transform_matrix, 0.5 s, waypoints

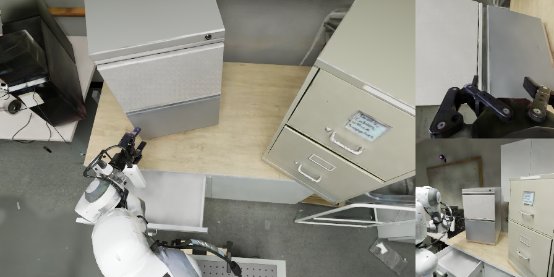R 579 226 318, 91 -35 -20, -23 -5 -97, 88. Camera 196 -58 1299, 36 3 -93, 6 -100 -1
matrix: -0.333 -0.232 0.914 0.579 -0.934 -0.049 -0.353 0.226 0.127 -0.971 -0.201 0.318; gripper: 0.088

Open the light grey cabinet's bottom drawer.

matrix: -0.279 -0.267 0.922 0.591 -0.947 -0.082 -0.310 0.236 0.159 -0.960 -0.230 0.298
